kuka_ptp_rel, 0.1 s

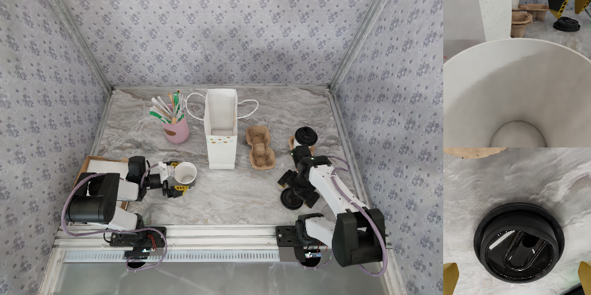R joints 7 65 36 -62 0 50, 147 -286 48, -2 -1 -100, -68 -73 1, 92. L joints -3 85 9 33 69 39, 210 142 65, 23 -94 -25, -97 -24 2, 76. Camera -166 -11 952, 50 1 -87, 0 -100 -1

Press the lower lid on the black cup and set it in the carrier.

R: PTP_REL {A1 -0.02, A2 -0.04, A3 -0.01, A4 -0.09, A5 0.01, A6 0.00}
R: GRIP(93.0)
L: GRIP(74.5)
